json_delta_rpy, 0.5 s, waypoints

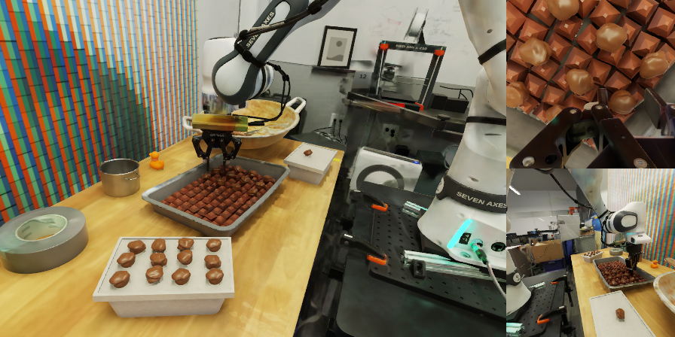R 608 28 44, -1 0 -100, 86 51 -1, 37. Camera 213 680 414, 35 -83 -43, -90 -43 9

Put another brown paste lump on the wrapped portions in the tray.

{"arm": {"position": {"x": -20.5, "y": -21.8, "z": 59.1}, "rotation": {"roll": 0.0, "pitch": 0.0, "yaw": 6.6}, "grip": 0.45}}
